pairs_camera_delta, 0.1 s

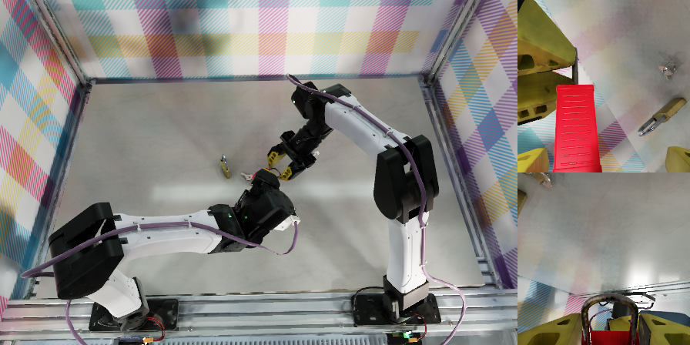R 46 -5 945, -59 63 51, 63 75 -21, 29. L -1 32 906, 10 -49 87, -48 74 47, 61. Camera 948, 0 -51 -86

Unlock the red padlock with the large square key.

R: position x=-2 y=-1 z=-1 rotation rx=+0.1 ry=-0.3 rz=+0.2 grip=-29 | L: position x=+16 y=-9 z=-6 rotation rx=+6.7 ry=+2.0 rz=+4.1 grip=+1
